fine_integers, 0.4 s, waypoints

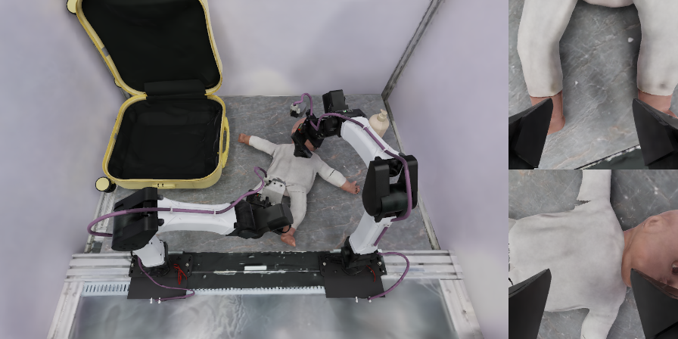R 387 -164 136, 30 62 -72, 87 -49 -6, 87. L 148 -38 78, 65 -26 -72, -38 -92 -1, 82. Camera -181 -8 937, 50 1 -86, 0 -100 -1
38725,-16399,13619,-22421,-12809,-8527,8676,14785,-3772,7750,27388,-5503,11110,8212

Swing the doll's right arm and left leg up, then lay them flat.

42173,-11447,13562,-23012,-12625,-8333,8736,14667,-8396,10202,26481,-5531,11871,8236
